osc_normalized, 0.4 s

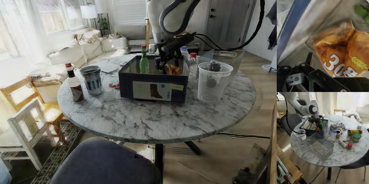R 597 -77 56, -10 -27 -96, 35 89 -29, 88. Camera 245 569 339, 59 -64 -49, -76 -65 -6

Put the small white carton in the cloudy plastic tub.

[-0.002, -0.002, -0.001, 0.000, 0.000, 0.000, -1.00]
